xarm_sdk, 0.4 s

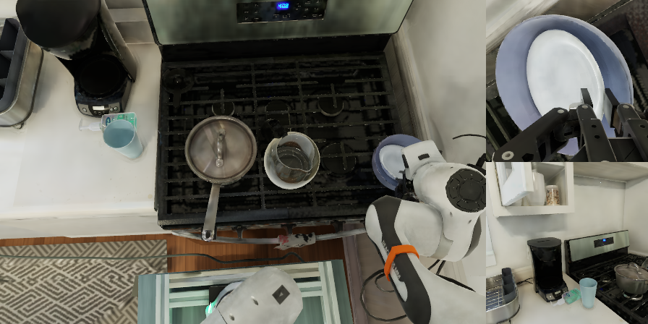R 322 -446 144, 32 -19 -93, -81 46 -38, 18. Camera 102 -12 971, 32 -1 -95, -3 -100 0
arm.set_servo_cartesian([321.7, -446.5, 143.9, -157.9, -0.4, -119.7])
arm.set_gripper_position(174)

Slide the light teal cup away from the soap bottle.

arm.set_servo_cartesian([313.7, -386.9, 199.9, -161.8, -2.1, -114.7])
arm.set_gripper_position(273)
